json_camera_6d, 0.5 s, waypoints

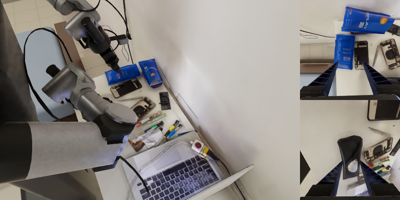R -172 83 832, 26 45 85, 86 -51 0, 58. L -151 -155 929, 34 40 85, 45 73 -52, 80. Camera 761, 0 -58 -81
{"right": {"position": [-0.172, 0.083, 0.832], "rotation": [-0.441, -0.732, 0.520, 0.858, -0.514, 0.004], "gripper": 0.058}, "left": {"position": [-0.151, -0.155, 0.929], "rotation": [0.827, -0.558, -0.068, 0.448, 0.727, -0.520], "gripper": 0.080}}

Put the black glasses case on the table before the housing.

{"right": {"position": [-0.174, 0.088, 0.838], "rotation": [-0.440, -0.730, 0.522, 0.855, -0.518, -0.003], "gripper": 0.078}, "left": {"position": [-0.150, -0.155, 0.928], "rotation": [0.830, -0.553, -0.070, 0.441, 0.728, -0.525], "gripper": 0.080}}
